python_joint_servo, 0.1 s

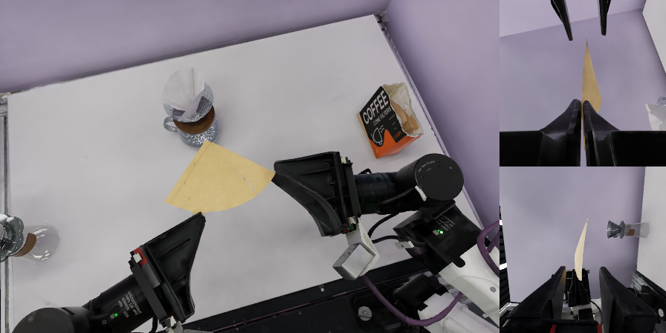R joints 18 58 40 20 -63 -88, 255 -79 344, 16 99 3, 2 2 -100, 42. L joints -41 49 47 -3 30 101, 214 46 362, 32 -94 -8, 12 12 -99, 1. Camera 138 -3 781, 31 -8 -95, -25 -97 0
right.servo_j([0.311, 1.014, 0.703, 0.352, -1.091, -1.530])
right.gripper.move(0.042)
left.servo_j([-0.722, 0.852, 0.816, -0.049, 0.528, 1.754])
left.gripper.move(0.001)

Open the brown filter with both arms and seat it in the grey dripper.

right.gripper.move(0.049)
left.gripper.move(0.000)
